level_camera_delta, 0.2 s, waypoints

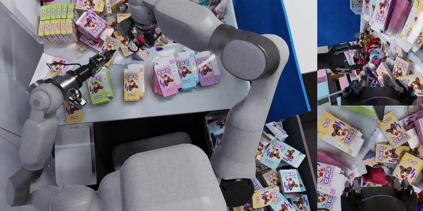R -56 996 438, -6 99 9, -55 -11 83, 58. L -171 965 371, 62 41 67, -40 90 -18, 32. Camera 1145, 0 98 18, 100 0 0

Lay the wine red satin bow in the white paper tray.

R478497496500494505493 L514502508501504500499
